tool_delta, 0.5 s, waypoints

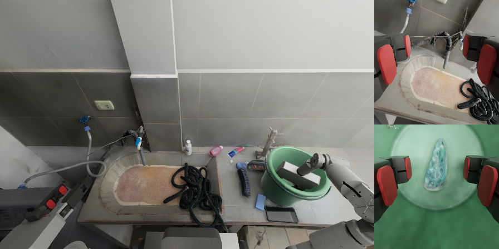R 607 1051 471, 13 97 19, 83 0 -56, 106. L -498 677 313, 0 36 93, 95 -29 11, 106. Camera 1109, -1 71 70, 100 2 0

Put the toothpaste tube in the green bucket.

R547489314515501488500 L499502501500500500500
